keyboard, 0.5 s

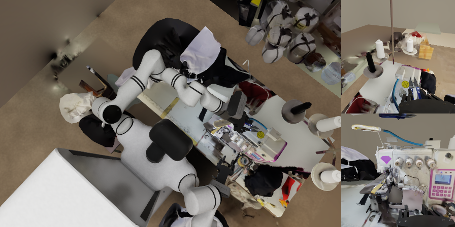R 293 1259 27, 44 34 83, 89 -1 -46, 39. L 323 1013 167, 74 61 -27, -34 0 -94, 25. Camera 1375, 0 98 21, 100 0 0

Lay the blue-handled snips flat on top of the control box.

L> d79 f40 s41 x17
